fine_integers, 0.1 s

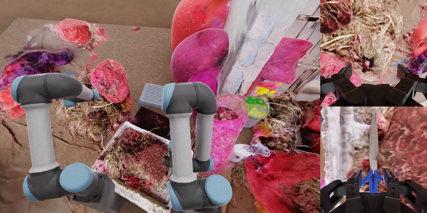R 227 -136 423, 2 -5 -100, 29 96 -4, 42. L 694 657 497, 42 27 -87, 1 95 30, 85. Camera -171 -45 1630, 57 2 -82, 8 -100 3
22654,-13639,42268,4597,30802,-694,4161,69384,65739,49712,1072,26869,4067,8466

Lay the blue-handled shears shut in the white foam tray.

24668,-13338,47595,5373,30720,-599,4172,69382,65746,49712,1075,26873,4064,8454
